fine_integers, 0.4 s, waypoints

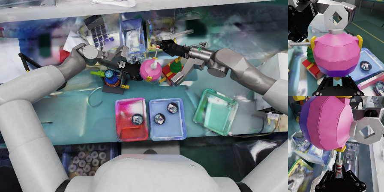R 529 -41 266, 49 83 -27, 7 27 96, 16. L 425 17 177, -24 -90 -36, -97 26 0, 20. Camera 138 3 855, 27 4 -96, 1 -100 -4
52897,-4100,26562,5061,21914,16299,1578,42499,1696,17707,12413,-16172,8521,1991

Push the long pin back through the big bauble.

52264,-3904,26556,5030,21951,16315,0,42501,1697,17705,12414,-16184,8526,0
